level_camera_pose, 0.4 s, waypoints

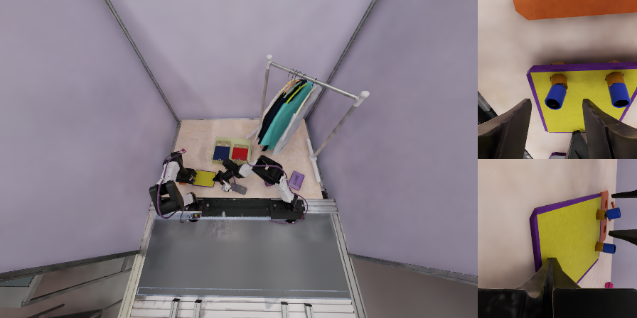R -202 943 337, -81 44 -40, -52 -85 12, 0. L -349 910 331, -5 100 0, 15 1 99, 51. Camera 962, -3 88 47, 100 3 0
R449736334419544460448415512000 L413728333495600500515501599051

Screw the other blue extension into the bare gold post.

R450738334421546460446417513000 L413728332495600501440497580052
